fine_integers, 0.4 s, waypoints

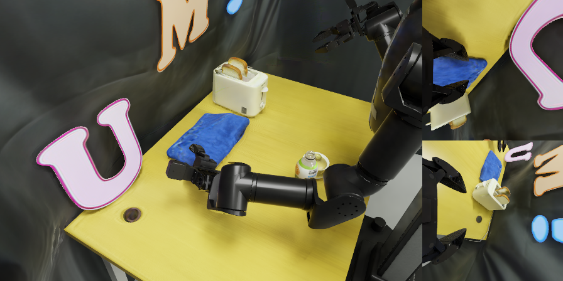R 382 -439 248, 76 31 -57, 37 -93 0, 92. L 574 235 85, 75 -54 -38, -3 -60 80, 51. Camera 107 887 874, 37 -64 -67, -87 -50 0
38174,-43852,24813,-25856,-4953,-13558,9240,57438,23485,8527,20444,4334,9405,5056

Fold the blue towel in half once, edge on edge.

38174,-43852,24813,-25856,-4953,-13558,9240,58372,22384,6902,20262,4715,9120,4959
